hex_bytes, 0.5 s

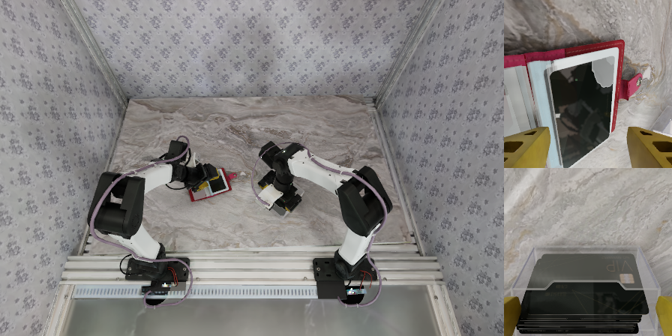R 90 892 393, -9 99 -10, -72 0 69, 93. L -151 917 477, 59 78 22, 72 -63 28, 50. Camera 955, 0 87 50, 100 0 0

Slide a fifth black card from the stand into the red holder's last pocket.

80080080080080080000180281080B800800800764
